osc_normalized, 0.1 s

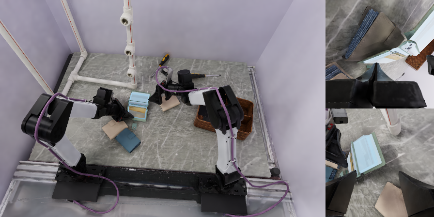R 408 22 78, 25 91 -32, 86 -36 -37, 88. L 300 132 30, 43 -51 -74, 50 -55 67, 0. Camera -180 -46 910, 52 2 -85, 7 -100 2

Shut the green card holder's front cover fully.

[0.004, 0.003, 0.002, 0.021, 0.108, -0.025, -1.00, 0.000, 0.000, 0.000, 0.000, 0.000, 0.000, 1.00]
